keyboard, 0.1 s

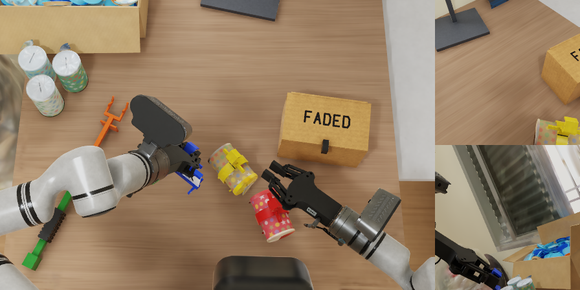R 100 1087 336, -79 1 61, 56 39 73, 20. L -52 1071 369, 36 83 43, 77 0 -64, 20. Camera 1324, 0 94 34, 100 0 0

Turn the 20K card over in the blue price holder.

R> x1 L> d10 r9 w1 j1 x20
